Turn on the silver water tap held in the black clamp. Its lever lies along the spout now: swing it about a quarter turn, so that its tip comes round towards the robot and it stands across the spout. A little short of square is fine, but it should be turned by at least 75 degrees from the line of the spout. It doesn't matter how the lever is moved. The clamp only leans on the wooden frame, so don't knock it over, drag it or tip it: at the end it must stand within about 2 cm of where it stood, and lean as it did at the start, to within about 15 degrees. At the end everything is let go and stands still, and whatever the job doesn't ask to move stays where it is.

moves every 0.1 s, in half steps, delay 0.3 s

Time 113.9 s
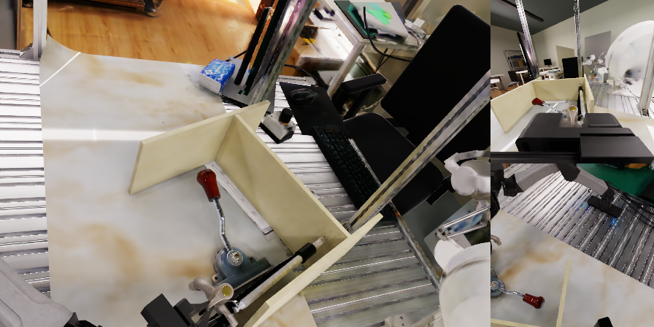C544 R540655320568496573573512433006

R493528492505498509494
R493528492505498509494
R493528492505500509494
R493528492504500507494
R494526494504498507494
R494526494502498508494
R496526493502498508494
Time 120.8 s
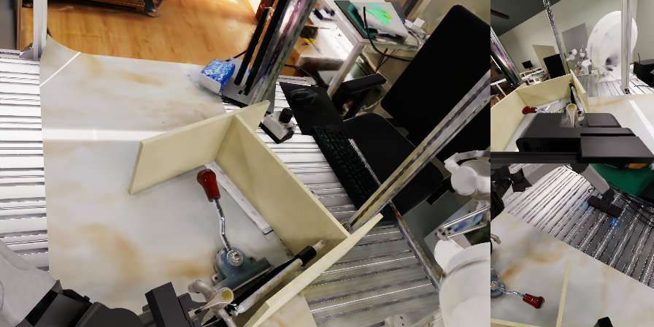C544 R538655320583506555552527419005

R486500527498488497495
R487500524498488497495
R488500523498490497495
R489500521498490497495
R491498520498490497495
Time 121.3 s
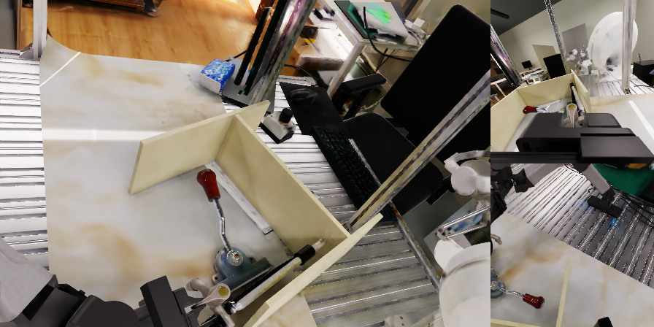C544 R536656321583506555552527419005

R493498519498490497495
R494498520500488496495
R493498519500488496495
R495498515499490498495
R495498515498490497495
R494498513499492498495
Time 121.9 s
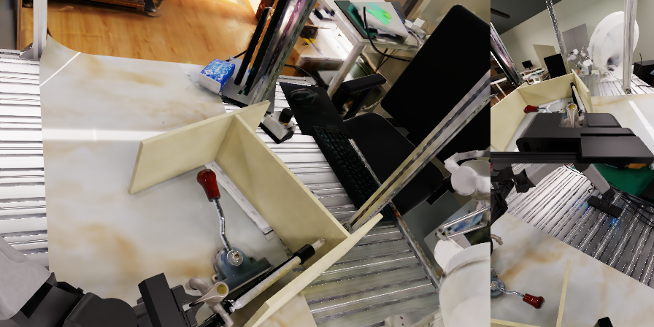C544 R536656322583506555552526419005

R496498512499492498495
R497498511501494497495
R497498511
R498498508
R500496507
